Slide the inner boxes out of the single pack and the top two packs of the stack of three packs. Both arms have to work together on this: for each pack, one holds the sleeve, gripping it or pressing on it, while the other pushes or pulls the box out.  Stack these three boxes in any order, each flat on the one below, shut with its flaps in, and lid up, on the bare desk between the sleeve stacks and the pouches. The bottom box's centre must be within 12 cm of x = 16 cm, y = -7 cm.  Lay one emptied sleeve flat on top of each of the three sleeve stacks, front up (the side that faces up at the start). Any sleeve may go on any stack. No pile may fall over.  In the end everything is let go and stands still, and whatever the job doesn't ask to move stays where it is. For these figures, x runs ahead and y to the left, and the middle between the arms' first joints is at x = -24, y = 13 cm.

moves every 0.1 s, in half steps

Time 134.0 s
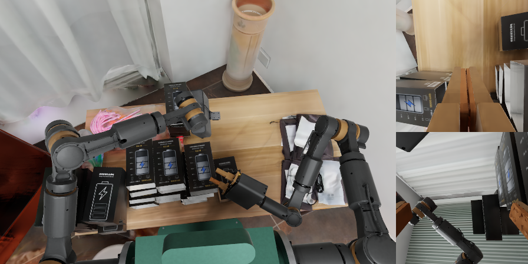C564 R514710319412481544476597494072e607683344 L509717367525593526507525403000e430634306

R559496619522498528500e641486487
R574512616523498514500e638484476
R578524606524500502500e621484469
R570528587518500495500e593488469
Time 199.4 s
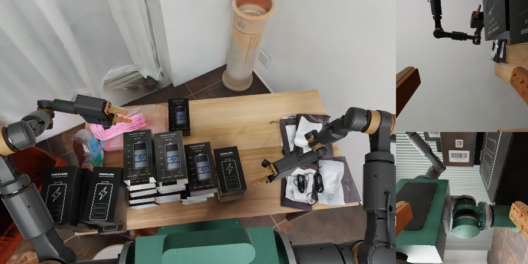C564 R552739319408500461500600501072e615664340 L442697362599508485494599509064e390643316

done
